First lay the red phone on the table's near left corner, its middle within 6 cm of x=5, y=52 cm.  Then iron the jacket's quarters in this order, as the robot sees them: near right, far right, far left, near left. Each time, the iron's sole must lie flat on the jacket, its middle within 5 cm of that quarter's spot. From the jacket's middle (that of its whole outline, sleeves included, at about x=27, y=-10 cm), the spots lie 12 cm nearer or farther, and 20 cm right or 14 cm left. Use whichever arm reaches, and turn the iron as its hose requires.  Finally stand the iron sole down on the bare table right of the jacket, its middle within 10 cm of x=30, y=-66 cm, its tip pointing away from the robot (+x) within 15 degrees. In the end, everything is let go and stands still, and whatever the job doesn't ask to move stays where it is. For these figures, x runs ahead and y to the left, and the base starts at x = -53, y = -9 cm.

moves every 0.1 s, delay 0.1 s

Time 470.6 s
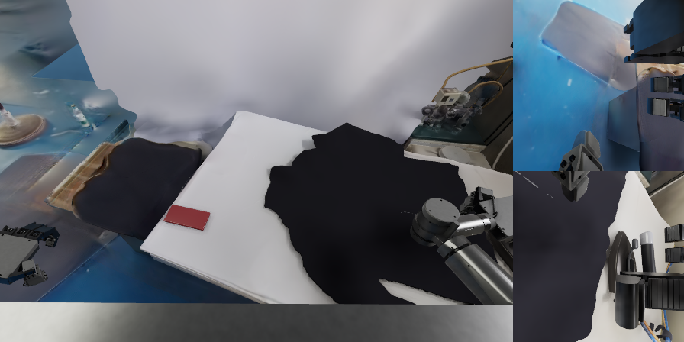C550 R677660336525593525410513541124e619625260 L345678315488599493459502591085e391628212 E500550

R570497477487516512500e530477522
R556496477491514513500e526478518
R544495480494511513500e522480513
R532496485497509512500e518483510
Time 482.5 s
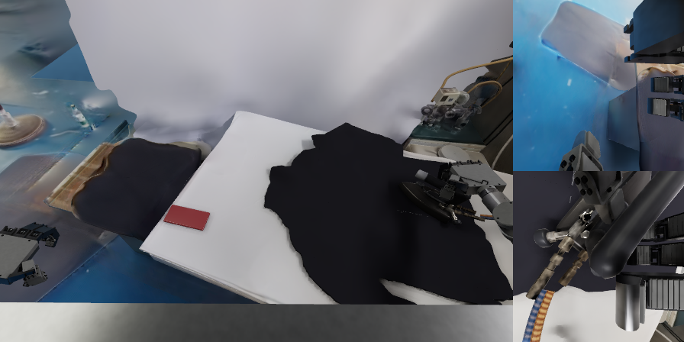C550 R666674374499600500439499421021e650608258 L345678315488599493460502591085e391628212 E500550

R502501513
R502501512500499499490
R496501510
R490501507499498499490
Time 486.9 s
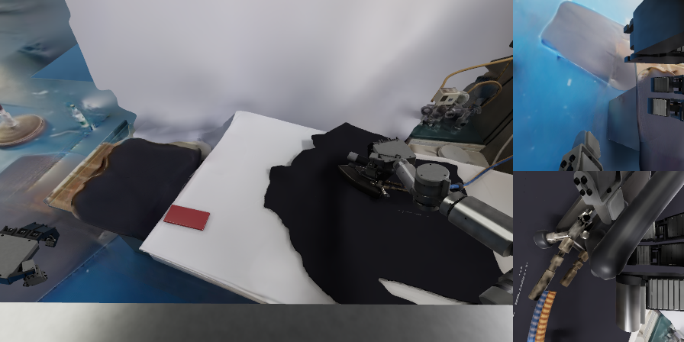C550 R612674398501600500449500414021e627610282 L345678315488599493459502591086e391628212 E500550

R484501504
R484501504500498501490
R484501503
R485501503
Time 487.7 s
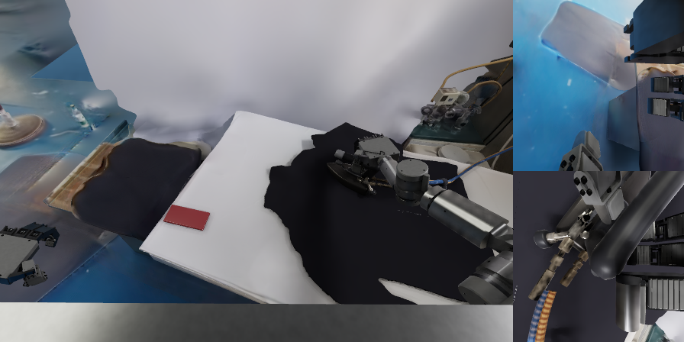C550 R601674402501600500451501413021e618610287 L345678315488599493459502591086e391628212 E500550

R484501504500499501490
R484501504
R488501503
R487501501500498501490
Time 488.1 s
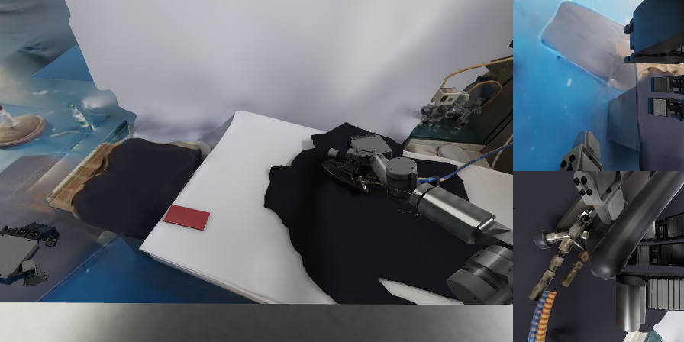C550 R594674404501600500452501412021e613609289 L345678315488599493459502591086e391628212 E500550

R486501501
R484501501
R484501501500499500490
R485501501
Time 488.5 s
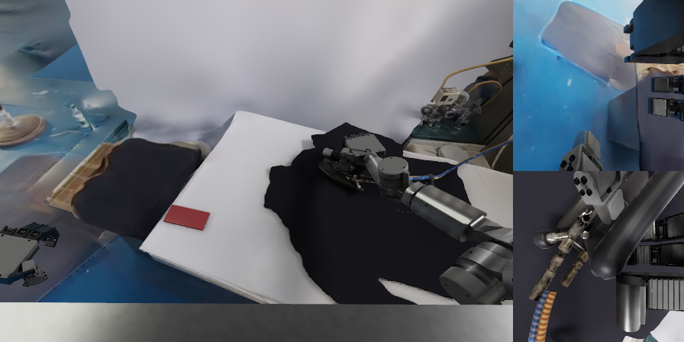C550 R589674405501600501454501411021e610608290 L345678315488599493459502591086e391628212 E500550

R489501495499499500490
R491501489
R492501486500499502490
R493501486500498501490
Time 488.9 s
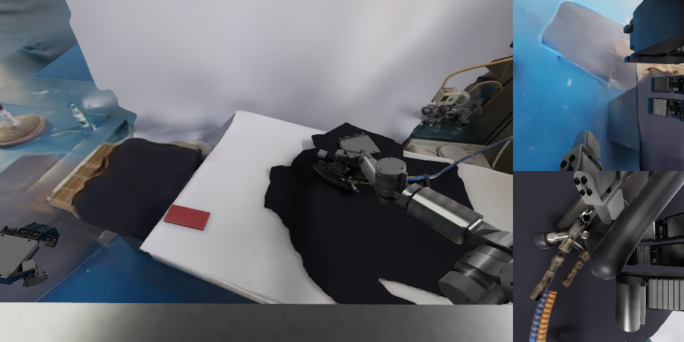C550 R585674402501600500455501411021e609610289 L345678315488599493459502591086e391628212 E500550

R494502488
R494502488499499501490
R495502486499498501490
R495501485500497501490
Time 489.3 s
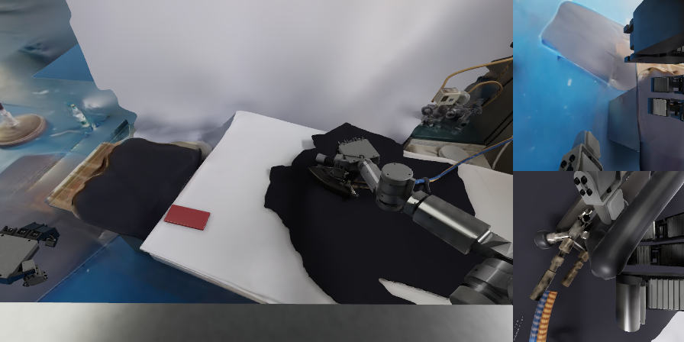C550 R582674397501600500457500410021e614613285 L345678315488599493459502591086e391628212 E500550

R495501485500497501490
R496501486500497500490
R495502486
R495502485499498500490
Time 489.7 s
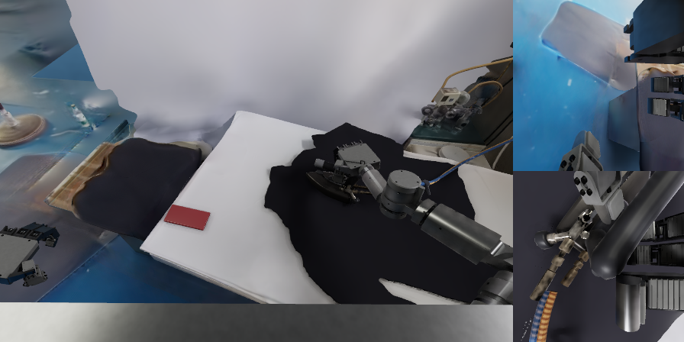C550 R580674392501600501461501408021e618615280 L345678315488599493459502591086e391628212 E500550

R495501485499497501490
R496501486500497501490
R496501486500497500490
R495501486
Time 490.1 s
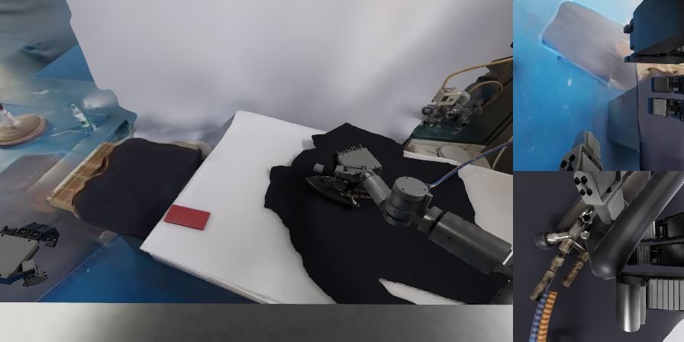C550 R579674386500600500464500407021e622617277 L345678315488599493459502591086e391628212 E500550

R495502485499497500490
R495502485500497500490
R495501485500497501490
R495501486500497501490
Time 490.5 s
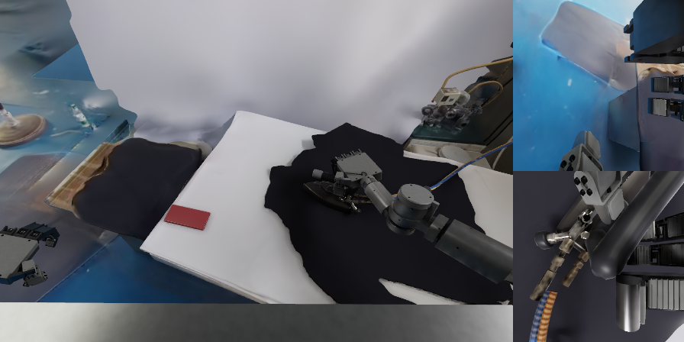C550 R577674380500600501467501405021e626618273 L345678315488599493459502591086e391628212 E500550

R495501486499497500490
R495501486
R495502485500497500490
R496501485500497500490
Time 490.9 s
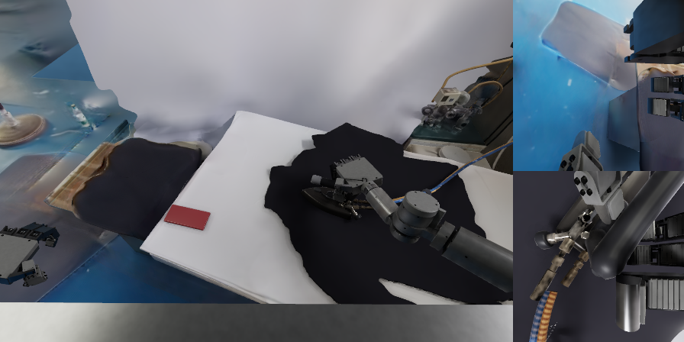C550 R575674375501600500471500404021e629618270 L345678315488599493459502591086e391628212 E500550

R496501486500497500490
R495501486500497501490
R495501485
R495501485499497500490
